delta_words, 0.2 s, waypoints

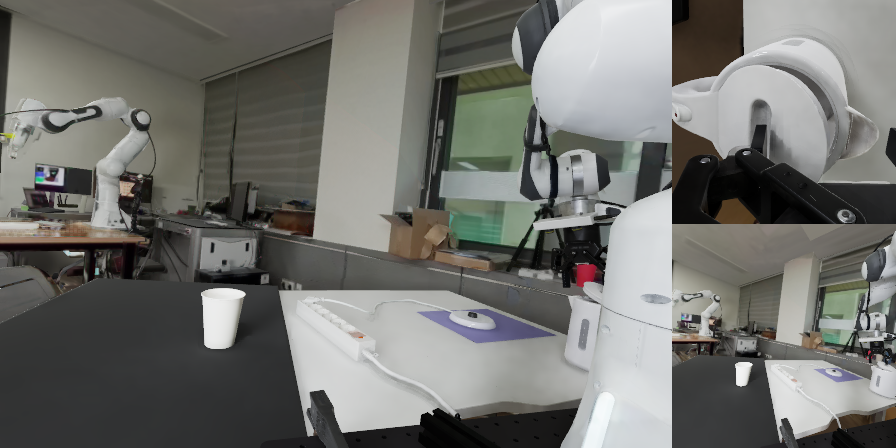R 634 132 813, 7 98 -19, -40 20 90, 87. Camera 311, 0 4 100, 100 -10 0

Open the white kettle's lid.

R right 8 up 5 near 11 tipnear 6 cw 2 tipright 3 open 1
